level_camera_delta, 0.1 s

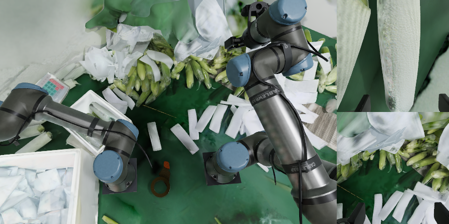R 273 591 593, -5 87 49, 100 0 9, 88. L -942 1171 407, 27 84 -47, 55 -53 -64, 87. Camera 1270, -1 89 46, 100 1 0

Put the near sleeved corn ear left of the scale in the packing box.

R500500500500500500501 L503505498500500500501
